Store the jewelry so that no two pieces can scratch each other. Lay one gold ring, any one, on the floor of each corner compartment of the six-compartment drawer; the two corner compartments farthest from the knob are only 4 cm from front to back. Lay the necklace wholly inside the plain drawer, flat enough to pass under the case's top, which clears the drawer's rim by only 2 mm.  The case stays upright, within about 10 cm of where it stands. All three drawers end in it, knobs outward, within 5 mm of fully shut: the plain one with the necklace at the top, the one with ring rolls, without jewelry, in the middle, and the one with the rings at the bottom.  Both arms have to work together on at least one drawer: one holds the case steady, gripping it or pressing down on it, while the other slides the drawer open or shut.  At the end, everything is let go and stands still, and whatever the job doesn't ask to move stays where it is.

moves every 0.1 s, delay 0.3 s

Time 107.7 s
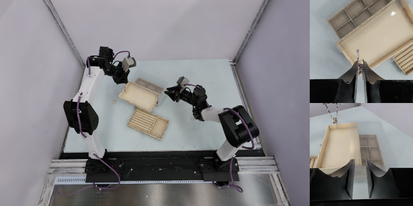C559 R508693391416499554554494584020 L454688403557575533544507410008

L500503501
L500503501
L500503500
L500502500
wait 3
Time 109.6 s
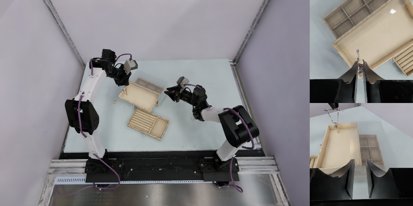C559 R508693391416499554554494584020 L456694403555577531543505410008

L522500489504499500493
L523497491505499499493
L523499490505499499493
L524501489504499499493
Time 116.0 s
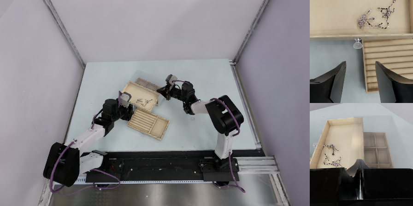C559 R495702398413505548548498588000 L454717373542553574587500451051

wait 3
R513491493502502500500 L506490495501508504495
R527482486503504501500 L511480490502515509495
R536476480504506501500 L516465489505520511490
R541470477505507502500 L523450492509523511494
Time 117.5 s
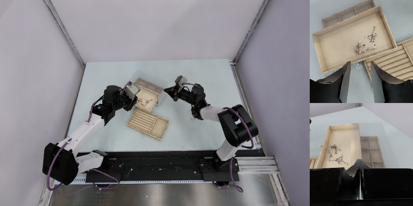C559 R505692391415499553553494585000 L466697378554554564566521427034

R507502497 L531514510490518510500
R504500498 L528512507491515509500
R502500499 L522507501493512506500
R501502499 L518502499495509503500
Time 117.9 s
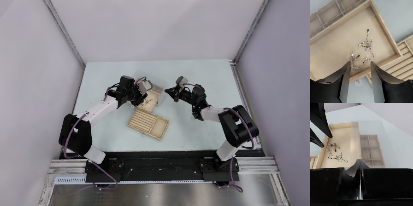C559 R507693391416500554554494584000 L475708386553571546551517416034

R500503500 L513498495497507501500
R500502500 L510497493497506500500
L510497491498506500500
L510496491498506500500
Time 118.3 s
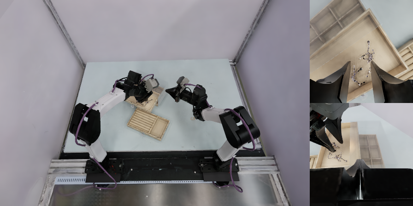C559 R508693391416500554554494584000 L479711391551576539544515412034

L509496492498506500500
L509497491498506500500
L508497493498505500500
L505499494498503500500
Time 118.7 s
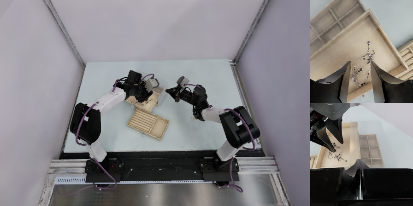C559 R508693391416500554554494584000 L480711391551577538543515411034

L502500496
hold
hold
hold
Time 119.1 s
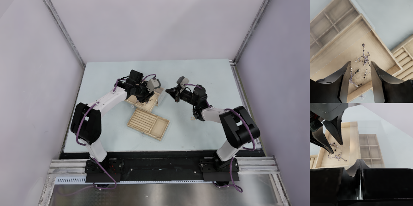C559 R508693391416500554554494584000 L482710389553577535539514409034

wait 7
L501505501500501500500
L502510501499503500500
L503518501497503500500
L503523501496503500500
L502521501497503501500
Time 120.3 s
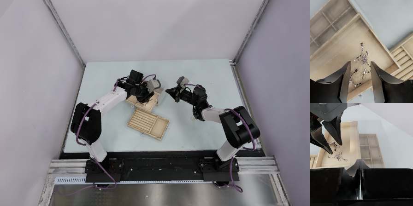C559 R508693391416500554554494584000 L482711388553578533539513409034

L502518501497502501500
L501513501
L501510501
L501508502499501500500
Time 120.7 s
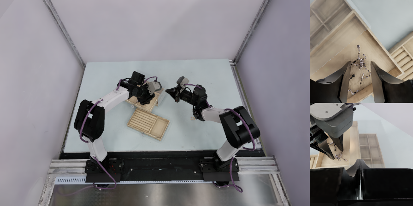C559 R508693391416500554554494584000 L483717388552580529537509407034

L501508501
L500508500
L500505500
L500505500499501500466
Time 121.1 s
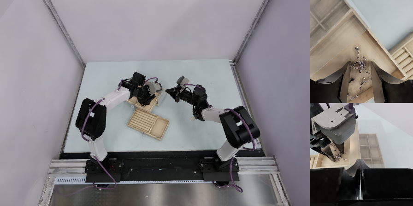C559 R508693391416500554554494584000 L483720388552581527536508407034

L500506500499500500466
L499505500499500500479
L499505500500500500484
L498505500500500500484
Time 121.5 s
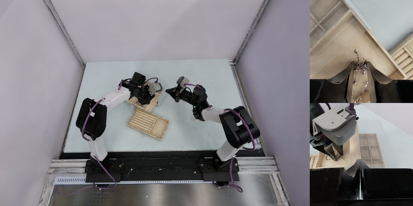C559 R508693391416500554554494584000 L483720388552581527536507407019

L499505500500500500484
L499505499
L499505498
L498505497
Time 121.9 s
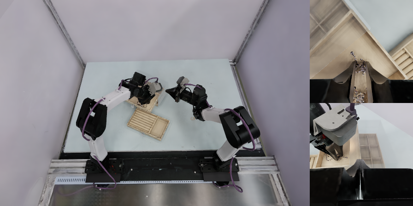C559 R508693391416500554554494584000 L483720389553581527536508407016

L498505497
L498505497
L497505496
L497505496
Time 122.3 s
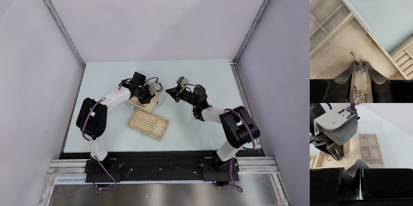C559 R508693391416500554554494584000 L484720389553580527536508407016

L497505496
L497505496
L497505496498500502490
L496506496498500502490
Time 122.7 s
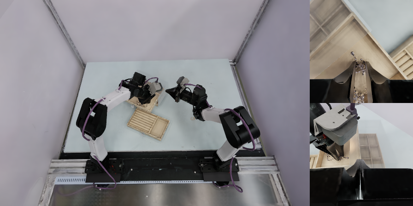C559 R508693391416500554554494584000 L484720389554580528536508407016

L496505496498500502490
L496505496498500502490
L496505496498500502490
L496503496
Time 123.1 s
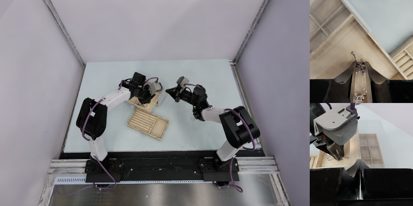C559 R508693391416500554554494584000 L484720389554580528535508407015

L496500496
L496497496499500501490
L496494496500500501490
L496487494501500500490
L495479492502500499490
L492470491
L490462491500501499490
L490456495
L491452500502501498490
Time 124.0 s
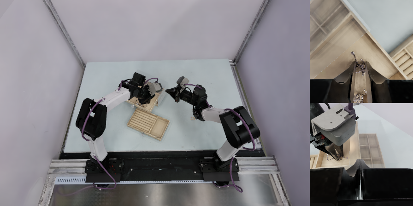C559 R508693391416500554554494584000 L483720388553580527535508407015

L492448504502501497490
L492447505502502496490
L491446505502502495490
L490448505502503495490
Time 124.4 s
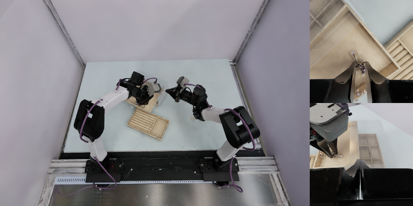C559 R508693391416500554554494584000 L481717385551583523533506406015

L487448505502503494490
L486448506503504494490
L481449509503504493490
L478450511504505492490
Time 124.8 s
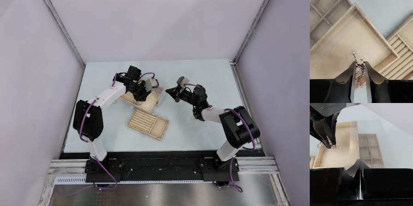C559 R508693391416500554554494584000 L478709387552583521532504405013

L474452513504505492490
L473456513504505492491
L472461513503505492500
L472465512502505492500
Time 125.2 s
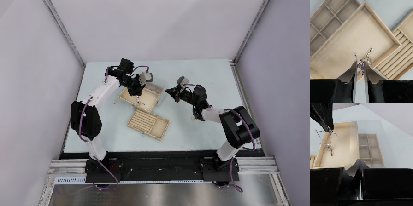C559 R508693391416500554554494584000 L471699391556580521530504405005

L470467513503505491500
L500500500500500500500
L500500500500500500500
L507500496
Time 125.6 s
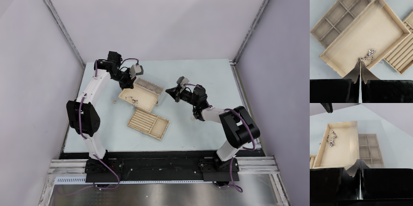C559 R508693391416500554554494584000 L460692398561577522528505404000

L502485503503500499500
L497481506504498498500
L497482506504498498500
L497482506504498498500
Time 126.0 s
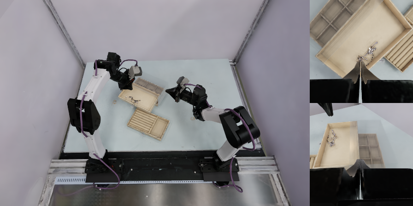C559 R508693391416500554554494584000 L461697396560578518527502404000

L497482505504498498500
L498483505504498499500
L499486502503499499500
L500490499
